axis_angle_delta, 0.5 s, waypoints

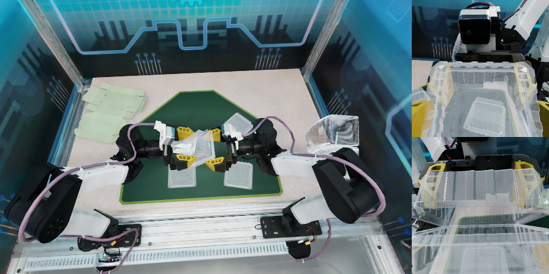R 216 -32 186, -1 100 -6, 100 1 -6, 87. L 217 16 214, 1 -100 0, -100 -1 6, 82. Camera -136 -6 824, 53 -3 -85, -6 -100 0

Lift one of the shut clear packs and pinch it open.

right position: -0.2 -1.3 0.4; rotation: 0.52 -0.81 -0.27 4.4; gripper: 9.3
left position: -0.4 0.3 2.1; rotation: -0.81 -0.58 0.04 5.5; gripper: 6.8
